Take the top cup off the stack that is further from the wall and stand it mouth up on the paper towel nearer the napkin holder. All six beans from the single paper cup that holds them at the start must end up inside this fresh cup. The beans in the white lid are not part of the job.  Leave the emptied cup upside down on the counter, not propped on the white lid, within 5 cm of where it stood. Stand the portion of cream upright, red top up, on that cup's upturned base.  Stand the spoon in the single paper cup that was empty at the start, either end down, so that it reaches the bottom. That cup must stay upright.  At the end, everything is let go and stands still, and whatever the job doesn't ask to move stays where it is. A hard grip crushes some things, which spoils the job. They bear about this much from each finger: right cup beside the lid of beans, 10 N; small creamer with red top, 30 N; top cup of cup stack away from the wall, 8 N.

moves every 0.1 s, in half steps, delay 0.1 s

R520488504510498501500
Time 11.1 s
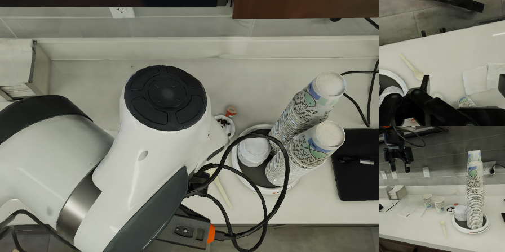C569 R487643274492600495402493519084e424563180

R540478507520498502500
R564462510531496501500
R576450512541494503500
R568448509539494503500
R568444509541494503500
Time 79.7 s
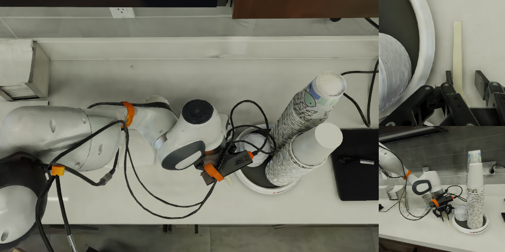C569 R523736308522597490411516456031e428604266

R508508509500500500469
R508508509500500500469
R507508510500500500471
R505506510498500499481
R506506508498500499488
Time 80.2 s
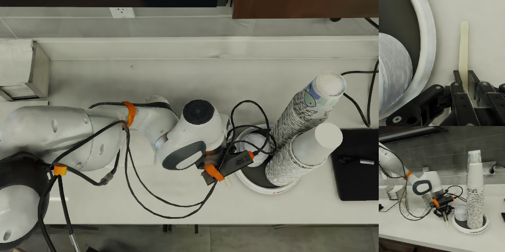C569 R523737309522597490411516457011e428605266

R503506505498500499490
R500506500498502499490
R499506498498502501490
R497506495
R497506495
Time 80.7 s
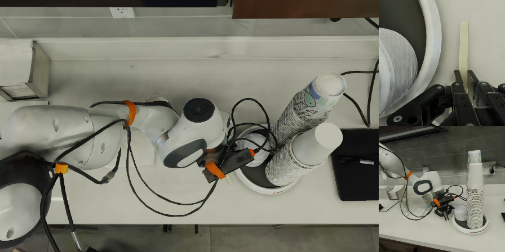C569 R524737310523597490412516456010e428606267

R497506495
R495506494
R495478494502502501490
R496448493506504502491
R484412470517508507491
R467380447528510510491e504360401
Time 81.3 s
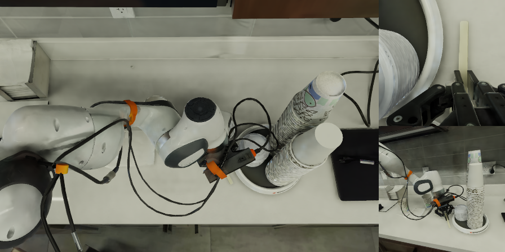C569 R525736310522597490411516456009e429606267

R434370425539512516491e511322360
R428398433535508516491
R405408425538508519491
R387410453544508519491
R371406477548510520491
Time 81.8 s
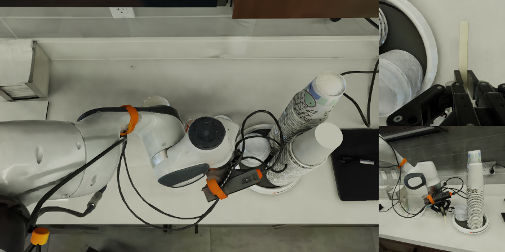C569 R522719302518598507407519468009e431586252

R356400517552510521491
R380422517539506517491
R382424533539506516491
R396436535535506514491
R398440541533508514491
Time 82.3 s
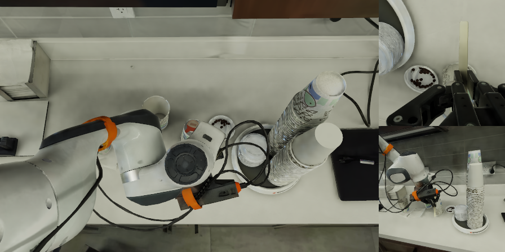C569 R505705307510595530404517480009e432571231

R404442543532506511491
R426456524522504509491
R432460526523504507491
R432460532525504507491
R429458544527506508491
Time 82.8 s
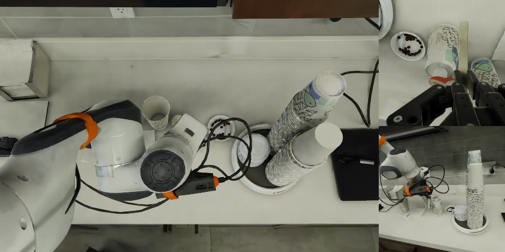C569 R493696317507589546402513488009e433567223

R442466533521502506491
R450466542521504506491
R456468552524506505491
R453468563527506506491
R463478550520504504491
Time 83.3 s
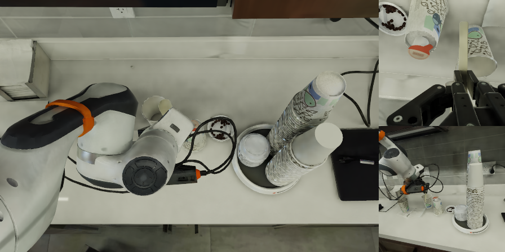C569 R484690328504580560400509495009e431567222

R469488556518504503491
R473494565520504504491
R473498573522504504491
R478502560516504503491
R484506554512502501491
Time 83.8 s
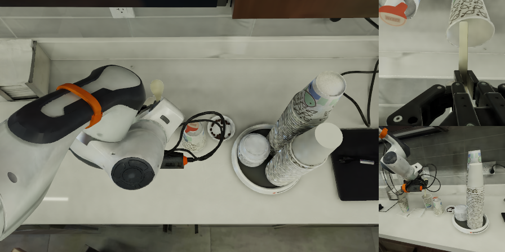C569 R478686339503571571400504501009e429568226

R487508546510502501491
R488508540508502500491
R489508532508502500491
R488508526506502500491
R491506518
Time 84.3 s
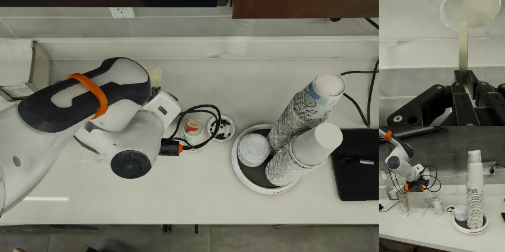C569 R476686351504563577400501504009e426572234

R492506514502500499491
R490504512502500499491
R489504509504500499491
R490506507
R491506502
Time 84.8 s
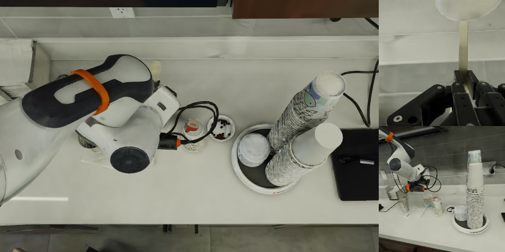C569 R475686355504560580400499506009e425574237

R493506496
R493506494
R493506490
R493504490e506496493
R493504488
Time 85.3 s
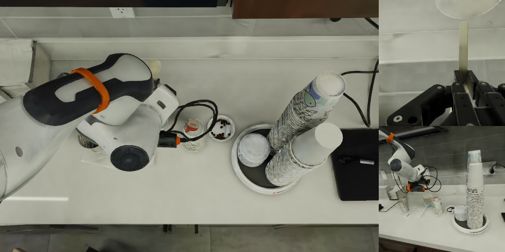C569 R475686357504560580400500506009e425574238

R495504488
R499502487
R501500488
R503496490
R502494494
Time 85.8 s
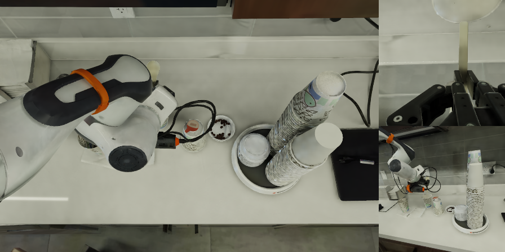C569 R474688356504561579400501505009e425574238

R499492496
R497492497
R496494499
hold
hold
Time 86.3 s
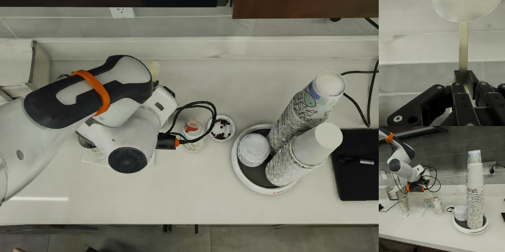C569 R474686355504560580400500505009e425574237

hold
R500504500
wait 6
R499522498
R497544495
R496572491
R496592491
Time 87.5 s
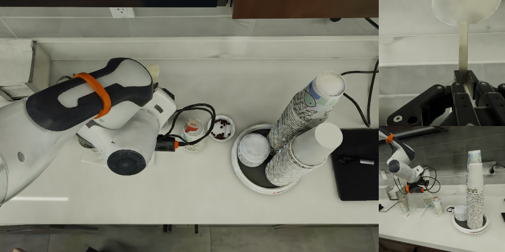C569 R474689354505561579400501506009e425574237

R499584496
R505578497
R510572501
R510560503
R512552503
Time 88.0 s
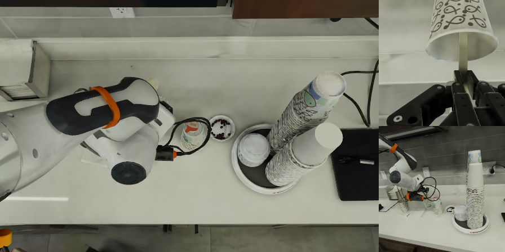C569 R472703352504561579400500505009e423579244

R510540503
R509530505
R508520507
R510514509
R510508509504500501514
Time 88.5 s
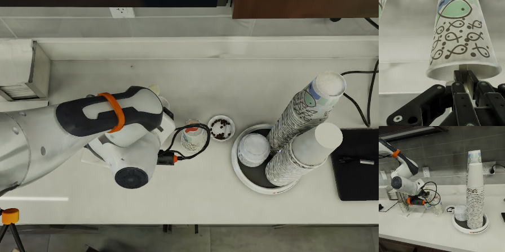C569 R472710351504562579400500505009e422582248

R510504509504500501513
R510502509504500499513
R508502509504500499505
R508502509
R508504507
